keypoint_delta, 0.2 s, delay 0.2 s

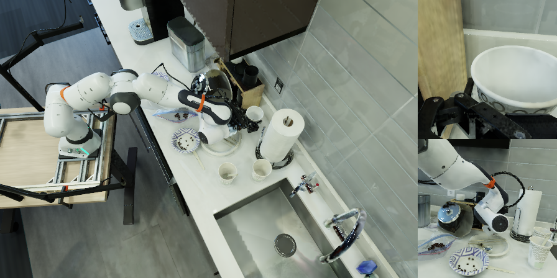R 243 1227 768, 80 28 54, 56 -1 -83, 88. Camera 1307, 0 89 46, 100 0 0

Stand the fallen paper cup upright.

R480494486499500500499499501
